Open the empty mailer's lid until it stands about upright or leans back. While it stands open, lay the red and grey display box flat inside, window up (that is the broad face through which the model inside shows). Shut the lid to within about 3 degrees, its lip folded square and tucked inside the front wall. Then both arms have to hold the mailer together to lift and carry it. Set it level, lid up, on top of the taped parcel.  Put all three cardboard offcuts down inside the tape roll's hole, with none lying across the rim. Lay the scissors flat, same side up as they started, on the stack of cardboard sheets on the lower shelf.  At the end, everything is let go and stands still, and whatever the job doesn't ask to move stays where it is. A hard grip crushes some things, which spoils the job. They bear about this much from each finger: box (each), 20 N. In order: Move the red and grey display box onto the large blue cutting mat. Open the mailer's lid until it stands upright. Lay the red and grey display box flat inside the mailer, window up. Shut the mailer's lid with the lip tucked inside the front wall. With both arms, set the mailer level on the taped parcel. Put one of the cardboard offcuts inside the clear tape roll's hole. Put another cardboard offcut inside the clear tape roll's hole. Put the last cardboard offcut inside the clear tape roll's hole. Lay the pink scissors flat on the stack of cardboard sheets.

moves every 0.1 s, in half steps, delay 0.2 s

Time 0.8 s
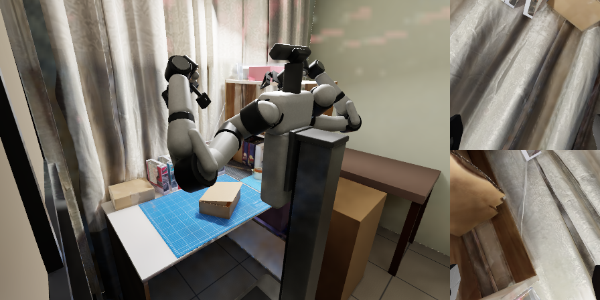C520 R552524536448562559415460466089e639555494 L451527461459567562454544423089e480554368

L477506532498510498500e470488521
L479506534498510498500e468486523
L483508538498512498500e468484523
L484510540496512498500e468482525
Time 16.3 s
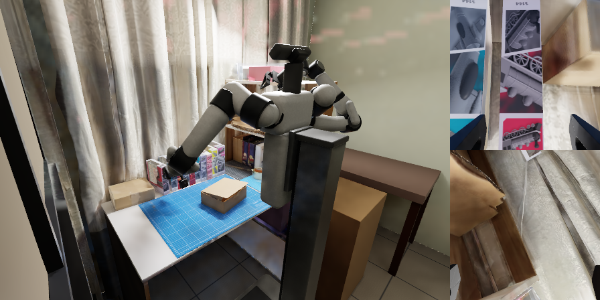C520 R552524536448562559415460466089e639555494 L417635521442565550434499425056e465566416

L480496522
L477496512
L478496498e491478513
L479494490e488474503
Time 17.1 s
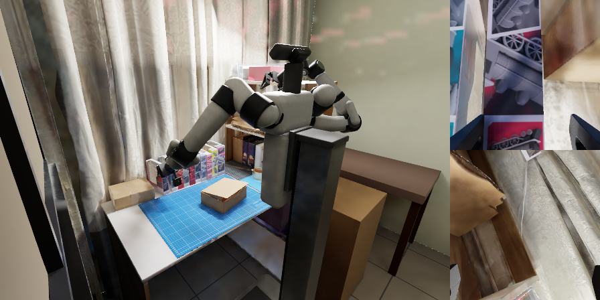C520 R552524536448562559415460466089e639555494 L409635524443565550434500425056e465564426

L475492532
L477492534e505474560
L486492521e500472542
L495486516502500500495
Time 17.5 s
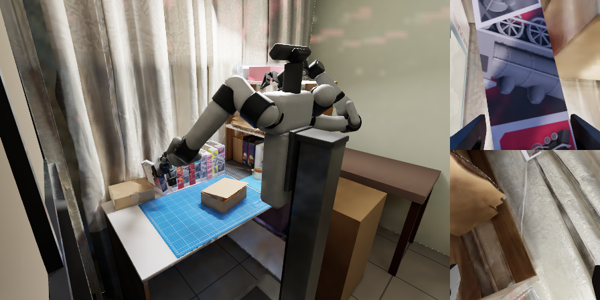C520 R552524536448562559415460466089e639555494 L402636527442565550434499425056e465563432

L503490512502500500495
L505496508502500500491
L502498504500498500491
L503496506500498500491e499484510
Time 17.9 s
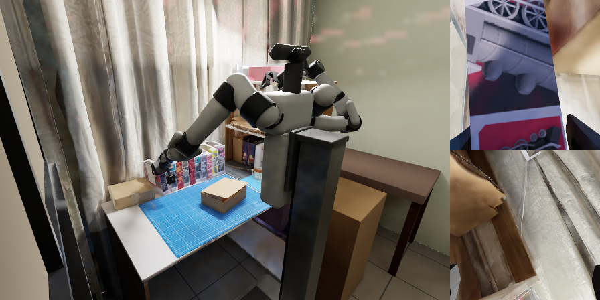C520 R552524536448562559415460466089e639555494 L402634530442564550434499425049e465560437

L505498508500500500491e499482512
L498480504500498500491
L494466499500498500491
L490462499500498502491
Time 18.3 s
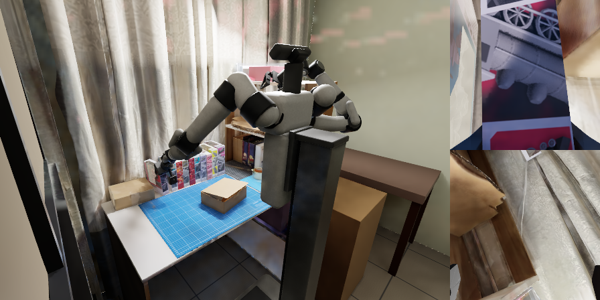C520 R552524536448562559415460466089e639555494 L405635531443565551434500425038e465558437

L488466499500498502495
L490478497500498502495
L492486497500498502495
L492490499498498500506
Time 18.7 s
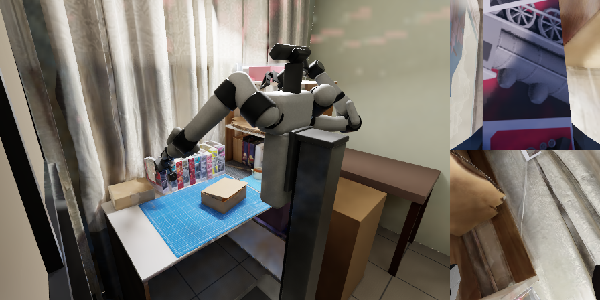C520 R552524536448562559415460466089e639555494 L404630531443564551434501425038e464557435

L494490501
L494490501
L494490501
L494494499
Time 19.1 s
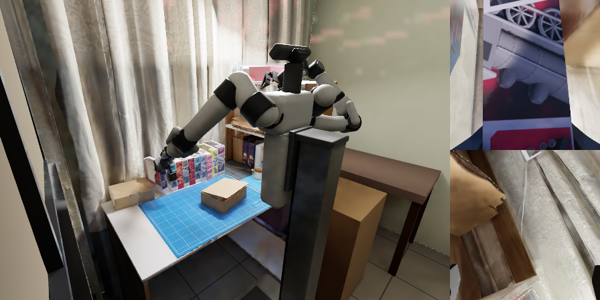C520 R552524536448562559415460466089e639555494 L404630531443565551434500425038e464556435

L496496498
hold
hold
hold
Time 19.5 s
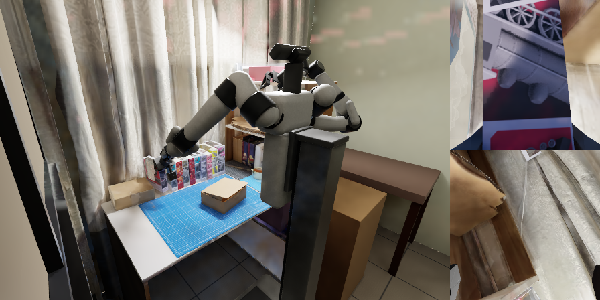C520 R552524536448562559415460466089e639555494 L404630531443565550434500425038e463556435

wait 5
L508490495
L513482489
L524464478
L531454465
L530444459
